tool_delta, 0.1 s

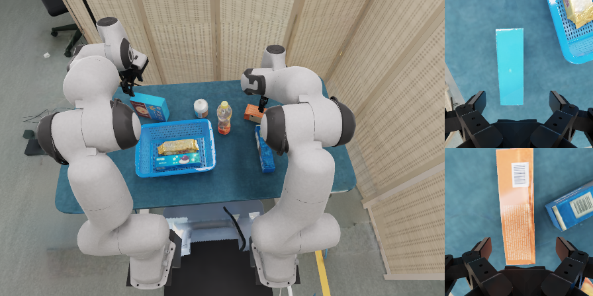R 203 970 751, 2 100 0, -37 1 -93, 85. L -387 867 765, -1 100 0, -25 0 -97, 85. Camera 1100, 0 89 47, 100 0 0

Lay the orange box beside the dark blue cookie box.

R496493503499498496499 L500500500
